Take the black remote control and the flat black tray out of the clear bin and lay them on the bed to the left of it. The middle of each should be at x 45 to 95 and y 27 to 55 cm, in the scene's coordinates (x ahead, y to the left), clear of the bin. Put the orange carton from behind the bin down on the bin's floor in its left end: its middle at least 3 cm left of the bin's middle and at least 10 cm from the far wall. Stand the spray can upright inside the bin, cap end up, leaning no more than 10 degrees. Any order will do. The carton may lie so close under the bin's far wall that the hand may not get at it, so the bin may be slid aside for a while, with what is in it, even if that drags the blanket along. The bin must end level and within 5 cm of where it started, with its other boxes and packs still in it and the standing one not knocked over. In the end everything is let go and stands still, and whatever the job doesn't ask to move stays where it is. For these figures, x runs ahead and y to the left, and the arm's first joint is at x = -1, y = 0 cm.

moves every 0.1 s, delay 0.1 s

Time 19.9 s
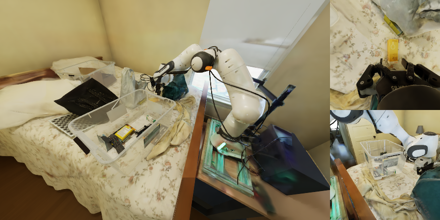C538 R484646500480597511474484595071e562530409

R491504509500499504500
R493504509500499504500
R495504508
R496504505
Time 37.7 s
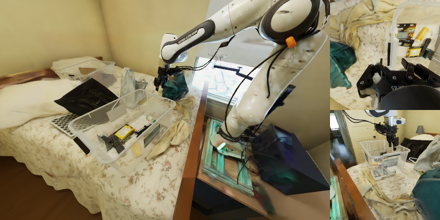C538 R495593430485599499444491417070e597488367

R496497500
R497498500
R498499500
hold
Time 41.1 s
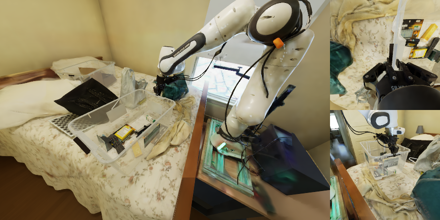C538 R491607431484599501445492417027e590491371

R497503500
R497503500
R498503500
R498503500
R498503500
R498503500
R498503500
R498503500
R498495501
R499486502
R506486518499498500490
R515487534499497500490
R523487549499496500490
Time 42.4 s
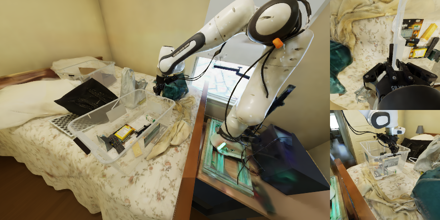C538 R491607432483599501446491416027e590491372

R532486561500496499490
R538487567500496499490
R540487567500495498490
R540487565500495498490
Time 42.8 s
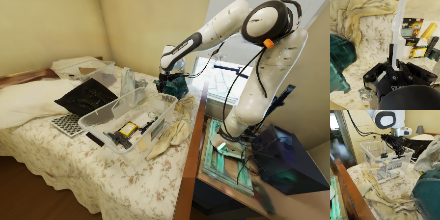C538 R496607446482598500450491414027e589492376

R538487562500494498490
R536486559500494499490
R535485557500493499490
R533485552500494499490
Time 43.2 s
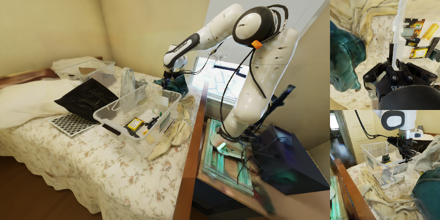C538 R504608461483599499452491413027e588494381

R532484549500494499490
R528484543500495499490
R526484539500496499490
R525483536
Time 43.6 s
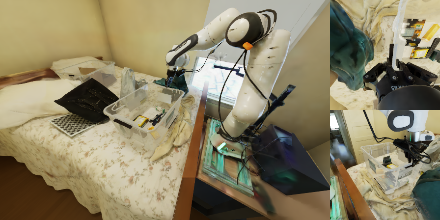C538 R512609475483599498456491411027e587497387

R524482535500499499490
R524484536
R524484536
R521490531
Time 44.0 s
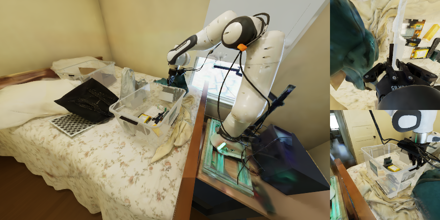C538 R516609483484599498457491410027e586499391

R519495527500501500490
R516498521
R515501517
R514501516
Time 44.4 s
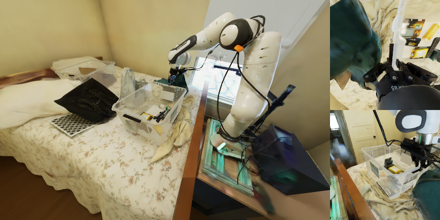C538 R518609487483599497457490410027e586500393

R514500515
R514500515
R514500515
R514500515501501499535
R514500515501501499535
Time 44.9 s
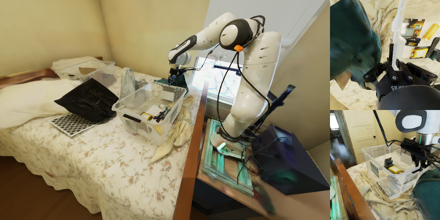C538 R518609487483598497457490410027e586500394

R514500515501501499535
R512499512501501499527
R510498508501501499518
R508496504501500499510
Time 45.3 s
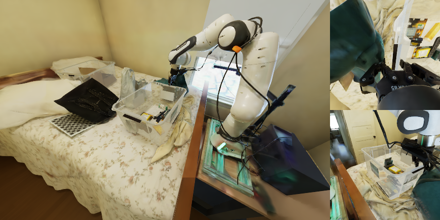C538 R520610490483599498456490411057e585501395

R505495501
R503495499
R502495498
R502495498
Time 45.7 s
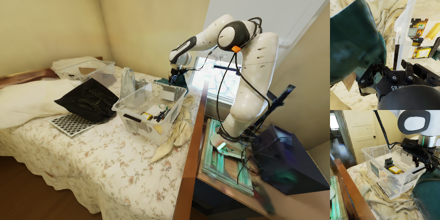C538 R521610491483599498456491411062e586501396

R502495498
R502496498
R501496497
R501497497
